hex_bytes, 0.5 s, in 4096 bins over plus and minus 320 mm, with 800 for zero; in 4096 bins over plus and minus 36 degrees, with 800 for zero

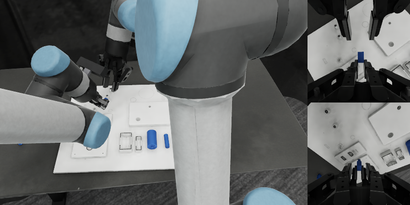R -142 576 613, -23 90 -36, 84 0 -54, 29. L -174 618 561, 22 91 36, 84 0 -54, 11. Camera 726, 0 74 68, 100 0 0

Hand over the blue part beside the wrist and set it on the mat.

8018007FA800800800A916C74B086E9017EB5C1FFF
